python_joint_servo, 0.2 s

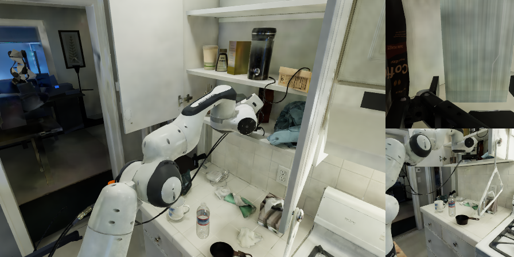R joints 19 35 -25 -57 103 144 -88, 897 123 589, 83 55 1, -55 83 2, 88. Camera -82 -394 895, 70 59 -39, 64 -77 0
arm.servo_j([0.325, 0.604, -0.433, -0.993, 1.804, 2.521, -1.536])
arm.gripper.move(0.088)

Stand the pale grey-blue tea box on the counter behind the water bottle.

arm.servo_j([0.325, 0.636, -0.437, -0.946, 1.780, 2.541, -1.509])
arm.gripper.move(0.089)
